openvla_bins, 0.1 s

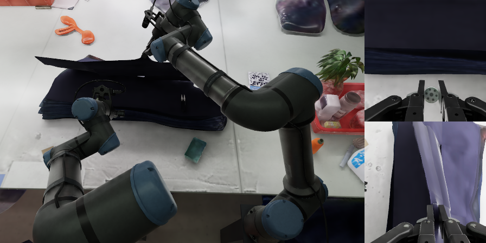R -164 -296 981, -62 41 67, 12 -80 59, 9. L -305 -35 1010, 2 1 100, 100 5 -2, 18. Camera 1009, 1 -51 -86

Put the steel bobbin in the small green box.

128 128 128 128 128 128 0 148 138 125 128 128 128 0
